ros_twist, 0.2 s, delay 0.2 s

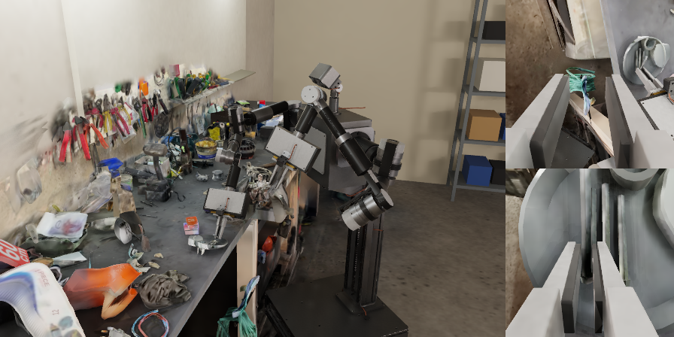R 584 256 41, 42 49 -76, 77 -64 0, 6. L 444 428 286, 43 -7 -90, 60 -72 34, 18. Camera 948 1616 805, -32 -88 -34, -94 34 0

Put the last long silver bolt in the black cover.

right_twist: {linear: {x: 0.007, y: -0.004, z: 0.003}, angular: {x: 0.00, y: 0.00, z: 0.00}}
right_gripper: {position: 0.000}
left_twist: {linear: {x: 0.000, y: 0.000, z: 0.000}, angular: {x: 0.00, y: 0.00, z: 0.00}}
left_gripper: {position: 0.017}
